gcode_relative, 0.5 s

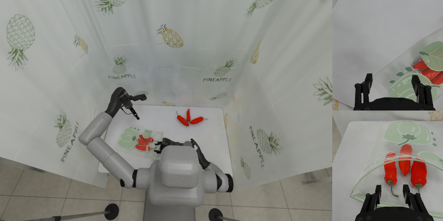R 258 128 74, 7 90 -42, 100 -6 5, 42. L 481 297 162, 1 -19 -98, -81 -58 10, 72. Camera -104 46 1236, 51 2 -86, 4 -100 1

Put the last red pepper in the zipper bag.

T1 G91 G1 X-2.0 Y-26.0 Z25.8 A0.3 B-0.5 C0.4 S72.4
T2 G91 G1 X0.0 Y0.0 Z0.0 A0.0 B0.0 C0.0 S72.4
